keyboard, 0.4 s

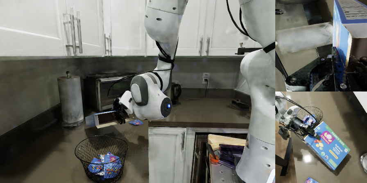R -129 279 751, -66 30 69, 14 95 -28, 7. Camera 447, 0 23 97, 100 0 0

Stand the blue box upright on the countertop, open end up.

> d14 r17 s52 k4 e12 l1 x1
